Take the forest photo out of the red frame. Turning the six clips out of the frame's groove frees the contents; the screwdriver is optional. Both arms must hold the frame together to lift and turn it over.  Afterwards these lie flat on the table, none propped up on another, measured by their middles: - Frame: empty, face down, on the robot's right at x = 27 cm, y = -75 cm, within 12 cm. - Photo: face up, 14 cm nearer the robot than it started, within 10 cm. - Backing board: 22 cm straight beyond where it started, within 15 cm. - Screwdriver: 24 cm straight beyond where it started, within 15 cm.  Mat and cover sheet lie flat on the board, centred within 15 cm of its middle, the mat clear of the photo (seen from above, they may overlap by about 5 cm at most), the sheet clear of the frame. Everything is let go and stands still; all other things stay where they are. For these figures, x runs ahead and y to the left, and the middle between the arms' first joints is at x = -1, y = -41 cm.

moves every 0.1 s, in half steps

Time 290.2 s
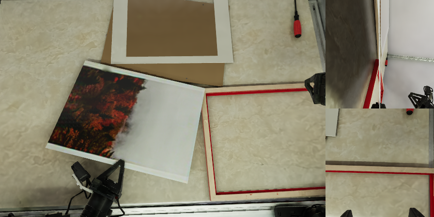C575 R595644306495587549599499511060 L471674261541521589507402520001

L479514480503490493500
L481516479503492493500
L482514488501492494500
L484512491501492494500
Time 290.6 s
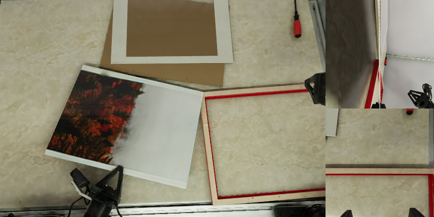C575 R595644306495587549599499511060 L470675257541519589506402518001

L485512493501492494500
L485514489501492494500
L485514489501492494500
L485514489499494496500
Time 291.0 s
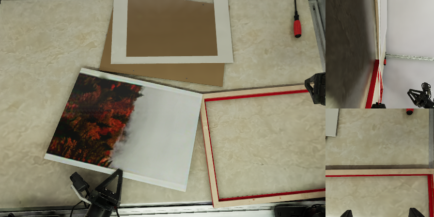C575 R595644306495587549599499511060 L470676255540517590505401516001

L485512493499494496500
L486510498499494496500
L488510501499494496500
L490508502498494497500
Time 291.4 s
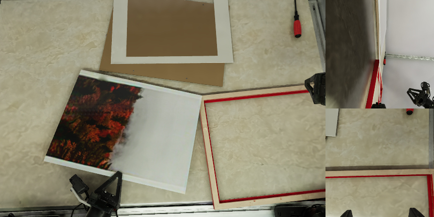C575 R595644306495587549599499511060 L469677254540516590505401516001

L488508504498494497500
L488508504
L491506504
L491506504
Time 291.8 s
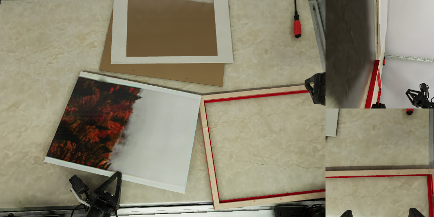C575 R595644306495587549599499511060 L469677254540517590502402517001

L492504503
L495504503
L497502502
hold
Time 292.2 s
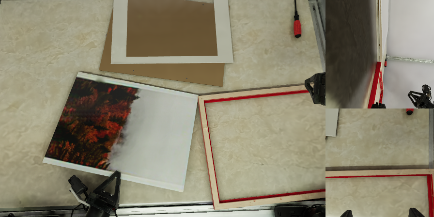C575 R595644306495587549599499511060 L468678254539517591504402517001

L501496502
L501494502
L501494502
L501494502
L503494500
L503494500
L503496500
L503496500
L502496499
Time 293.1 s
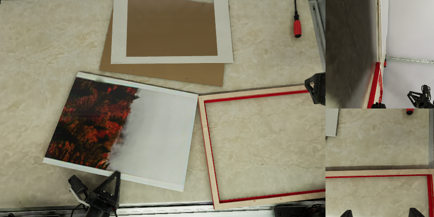C575 R595644306495587549599499511060 L468678254538517591503402517001

hold
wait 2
L492498499
L482500498
L483504497500502503500
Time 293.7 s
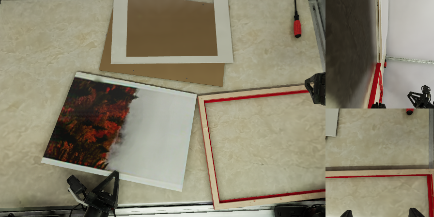C575 R595644306495587550599499511060 L466678254538517591504402517001

L489506495
L498508494497502500500
L500512493496504501500
L499512496497502502514
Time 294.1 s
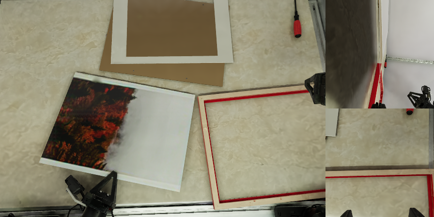C575 R595644306495587550599499511060 L466678254538517591504402517002

L499512496498502504511
L499512496498502504508
L499512496
L499512496499504506500
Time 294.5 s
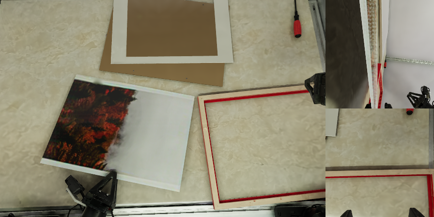C575 R595644306495587550599499511060 L466679254538517591503402518012

L499512496499504506500
L499510498498506514507
L499508498498506521507
L500504500499508527505
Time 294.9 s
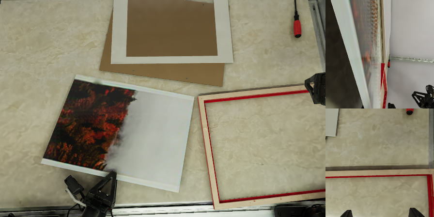C575 R595644306495587550599499511060 L465679254539520590508402518019

L501504502499510530500
L502514503494514533500
L504520502488516535500
L504522502482516534500
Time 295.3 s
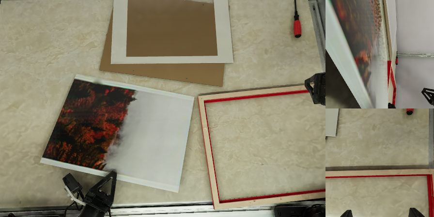C575 R595644306495587550599499511060 L465680254540527588520404520019

L504524499481518535500
L506530498477520533500
L506532498472520529500
L508534497471520528500
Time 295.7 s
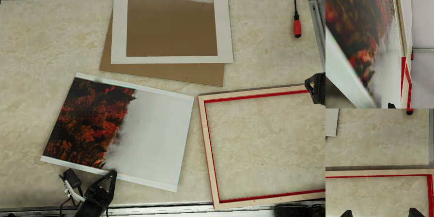C575 R595644306495587550599499511060 L464682254542541581533410528019

L512530496468520525500
L513526494467518523500
L513524494467518523500
L511520492466516521500
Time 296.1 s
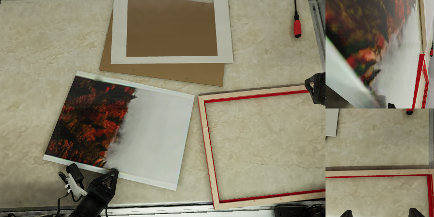C575 R595644306495587550599499511060 L465686254541556572542418539019

L511520492466516521500
L507516483470518521500
L506508474477518519500
L505502469483518517500
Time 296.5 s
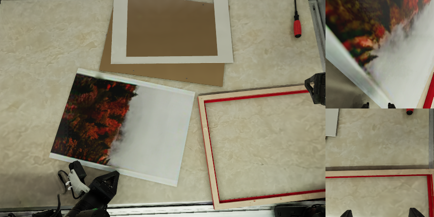C575 R595644306495587550599499511060 L464689252539569561552429547019

L507496478489514512500
L508494480491512511500
L510494479492512510500
L511490478491514509500
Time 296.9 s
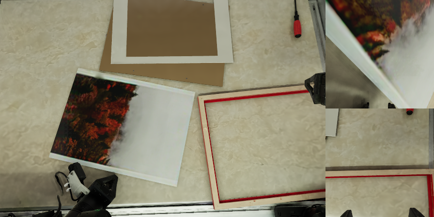C575 R595644306495587550599499511060 L463690250536574557558435549019

L513488476490514507500
L512488482492512506500
L514488485495510503500
L514488492496508501500
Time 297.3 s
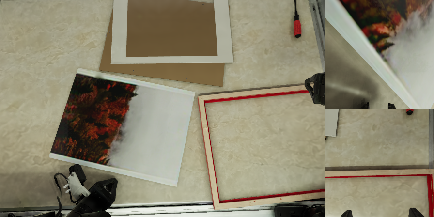C575 R595644306495587550599499511060 L462690247534578553562439549019

L515488494499506498500
L518486497498506497500
L519484499499504496500
L516486499
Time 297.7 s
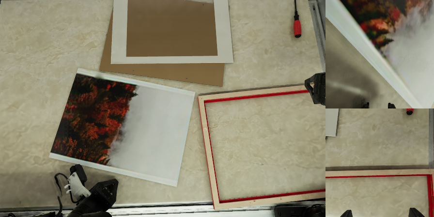C575 R595644306495587550599499511060 L464690247535578552563439549019

L510490500
L504496499
hold
hold
